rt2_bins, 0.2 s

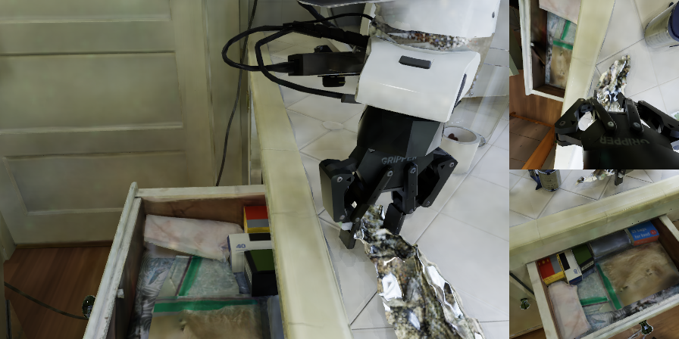R 483 -377 26, -7 3 -100, 97 -22 -7, 50. Camera 214 -592 319, 42 72 -55, 86 -51 0

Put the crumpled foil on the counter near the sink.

0 128 128 128 128 128 128 222
